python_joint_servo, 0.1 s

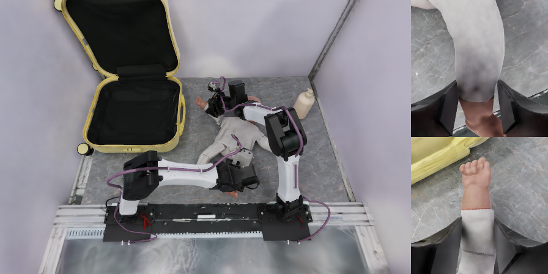R joints 22 121 80 9 -34 -18, 477 -17 85, 44 79 -44, 86 -50 -3, 41. L joints -81 112 81 -35 -29 -49, 128 -114 61, 53 -27 -80, -43 -90 2, 47. Camera -181 -8 937, 50 1 -86, 0 -100 -1
right.servo_j([0.379, 2.106, 1.404, 0.149, -0.589, -0.309])
right.gripper.move(0.041)
left.servo_j([-1.409, 1.952, 1.406, -0.605, -0.508, -0.857])
left.gripper.move(0.047)

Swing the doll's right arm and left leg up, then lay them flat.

right.servo_j([0.332, 1.999, 1.211, 0.494, -0.694, -0.218])
right.gripper.move(0.026)
left.servo_j([-1.369, 1.937, 1.545, -0.800, -0.413, -0.829])
left.gripper.move(0.029)
